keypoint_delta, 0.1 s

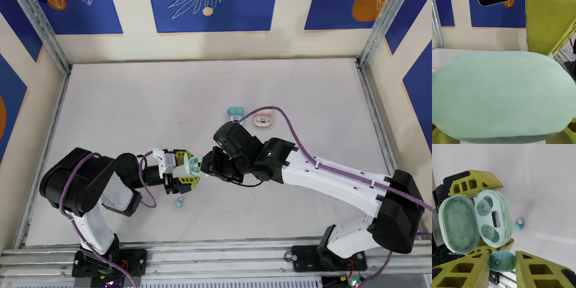R -31 781 380, -59 77 25, 78 62 -6, 20. L -72 827 404, 98 1 18, 18 -1 -98, 58. Camera 959, -1 86 51, 100 2 0

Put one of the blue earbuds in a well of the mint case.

R490491506500489520490486521 L500500500498500509501500491
